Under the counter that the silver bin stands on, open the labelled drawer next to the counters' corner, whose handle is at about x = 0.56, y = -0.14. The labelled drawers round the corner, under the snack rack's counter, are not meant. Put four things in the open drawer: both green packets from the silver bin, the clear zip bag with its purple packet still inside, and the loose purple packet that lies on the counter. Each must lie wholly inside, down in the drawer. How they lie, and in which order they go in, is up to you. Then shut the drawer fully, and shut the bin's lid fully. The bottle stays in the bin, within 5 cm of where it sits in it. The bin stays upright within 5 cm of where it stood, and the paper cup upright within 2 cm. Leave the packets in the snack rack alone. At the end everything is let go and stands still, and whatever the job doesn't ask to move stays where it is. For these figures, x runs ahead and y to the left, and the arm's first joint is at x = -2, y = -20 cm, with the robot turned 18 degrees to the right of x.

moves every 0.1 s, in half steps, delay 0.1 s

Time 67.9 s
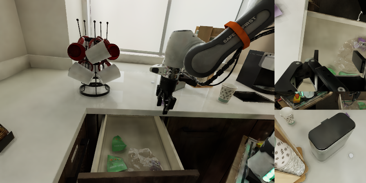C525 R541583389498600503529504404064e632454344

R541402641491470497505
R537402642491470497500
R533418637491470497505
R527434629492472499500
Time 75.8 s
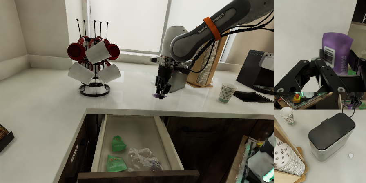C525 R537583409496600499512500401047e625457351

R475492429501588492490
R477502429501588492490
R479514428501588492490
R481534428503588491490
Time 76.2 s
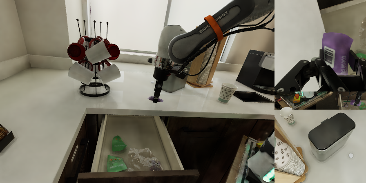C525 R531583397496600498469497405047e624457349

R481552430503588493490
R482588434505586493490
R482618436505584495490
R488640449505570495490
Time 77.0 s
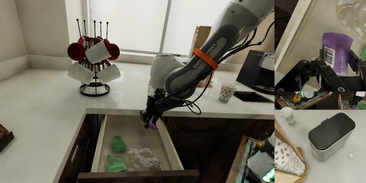C525 R528615380498600498416498446047e606466353

R490642516506510497490
R489620520506506497490
R487600518506504497490
R484562517
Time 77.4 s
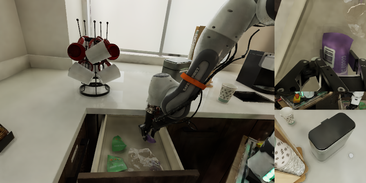C525 R529634380499600499414498450047e595475357

R484532513
R485510510504500497519
R489500510504500497519
R493498507504500497519
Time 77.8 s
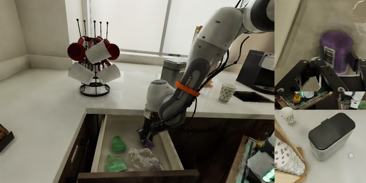C525 R527638381498600499414498450053e591480359

R499500506503500495512
R502502502
R504504499
R504504499
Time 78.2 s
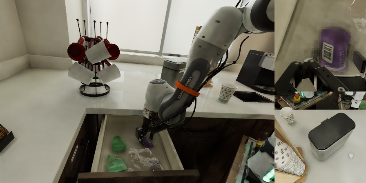C525 R526638382499600501413499450066e590480358

R504502499
hold
hold
hold
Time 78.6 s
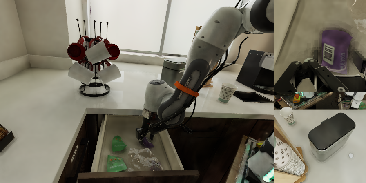C525 R527638382500600501413500450066e590480358

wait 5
R501470496
R501440494
R501394480
R501356467502500502500
R504336431507500503492
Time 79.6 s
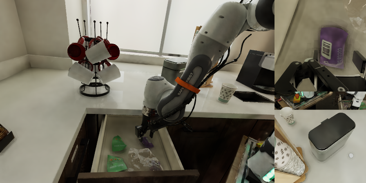C525 R525630382500600501414501450066e595475355

R511330399510502502492
R514360360514502502482
R514388336519502503489
R512424322521500503479
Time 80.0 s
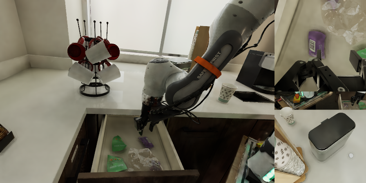C525 R522608365499600508414503450046e606464345

R510448321521500503488
R506462323523502503478
R498466326523502503488
R492466325523502505477
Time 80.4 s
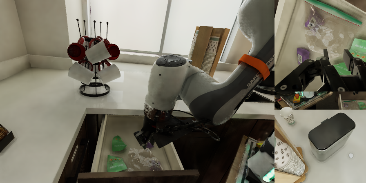C525 R522601337499598520414509450023e612461335

R484464324523502505488
R481482343521502503481
R477506362518500501490
R478562410512500500490
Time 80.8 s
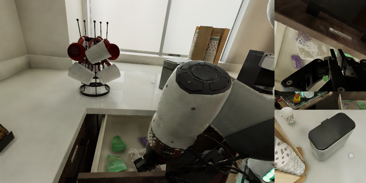C525 R521596312496595531413512452002e610462327

R480610450508500499500
R484632488
R485636506
R481600523
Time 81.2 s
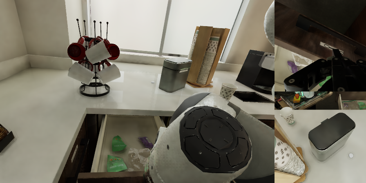C525 R520610308497593537413516453001e602468323

R481562533
R483528533494500503500
R484510529492498503500
R488504530492498503500
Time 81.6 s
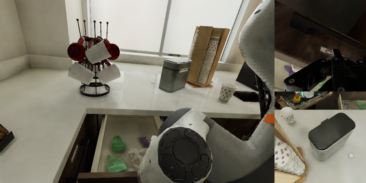C525 R518617314498593537412516455001e596472322

R491504536494496501500
R492504566498494500500
R490504595500494500500
R488504633508494501500
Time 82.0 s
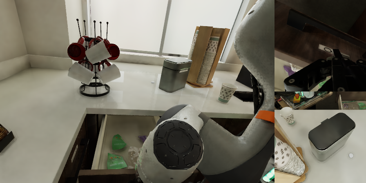C525 R517617319497593538412516455001e596472324

R488504662514494502500
R488504678518494501500
R487504684520494501500
R488504680520496501500
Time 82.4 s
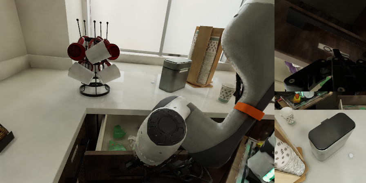C525 R514617342496588547412519456001e594472328

R489506671518496501500
R488508664518498501500
R485510658518498501500
R484512636514498502500
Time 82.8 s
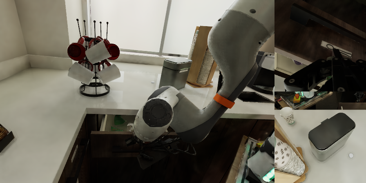C525 R512616368495581558412524458000e592474332

R485514619510498502500
R486516597
R488516581
R489516562
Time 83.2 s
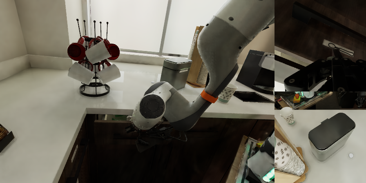C525 R511616385494577563412526460000e590476335

R489516548
R492516540496496499500
R491516536495494497500
R494516525495492497500
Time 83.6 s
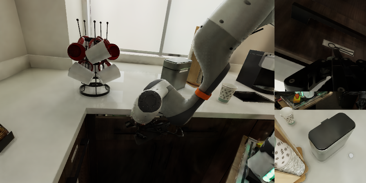C525 R510616392495577564411525462000e589477337

R494516517493492497500
R495516509493492497500
R495516507493492497500
R495514507493492497500
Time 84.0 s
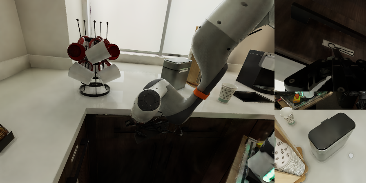C525 R510616393494577564411525462000e588478337

R495514507493492497500
R497512507495494497500
R499510508
R499506508
